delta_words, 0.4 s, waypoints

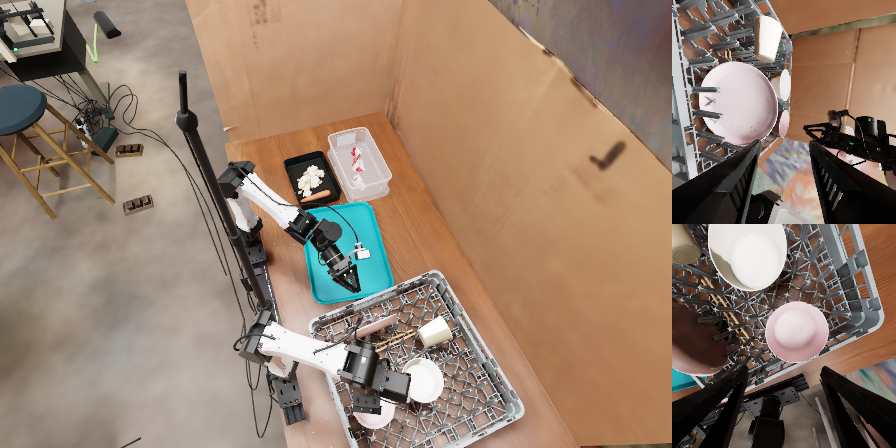R 87 1031 138, 15 99 -1, -11 0 -99, 71. L 53 1024 410, 57 35 -74, 15 -94 -32, 52. Camera 1277, 0 85 53, 100 0 0

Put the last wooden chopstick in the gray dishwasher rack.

R right 0 tipaway 0 open 1 L left 3 up 9 away 3 tipnear 1 cw 1 tipright 1 open 1
